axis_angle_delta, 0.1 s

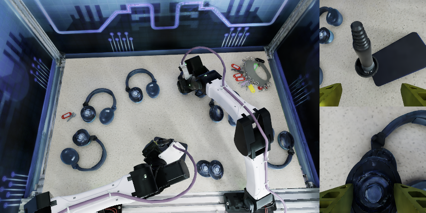R 517 -92 72, 45 18 -87, 38 -93 1, 44. L 189 40 156, 66 -12 -74, -59 -69 -41, 68. Camera 38 42 917, 40 0 -92, -4 -100 -1

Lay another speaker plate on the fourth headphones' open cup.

right position: 1.2 0.5 -0.4; rotation: 0.06 0.87 0.49 0.8; gripper: 2.0
left position: 2.2 -1.2 0.6; rotation: -0.57 -0.80 0.19 3.6; gripper: 4.4
